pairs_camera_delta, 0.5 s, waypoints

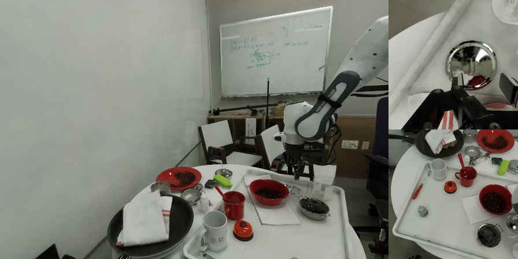R 462 213 878, 11 96 27, 6 26 -96, 49. Camera 546, -6 -97 -25

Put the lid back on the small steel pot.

position x=-7 y=+14 z=+8 rotation rx=-1.1 ry=-1.2 rz=+2.4 grip=-1
